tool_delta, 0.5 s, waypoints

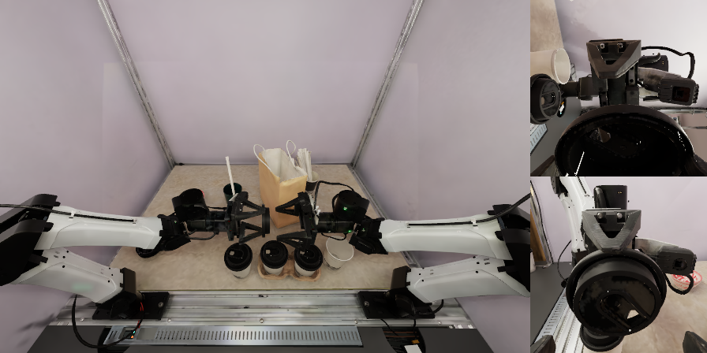R 44 418 294, -100 3 1, 2 2 100, 94. L -14 408 292, 100 2 1, 2 -100 1, 90. Camera 663, 0 64 77, 100 0 0

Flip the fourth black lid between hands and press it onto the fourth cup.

R509502522501502498499 L500500500500500500496
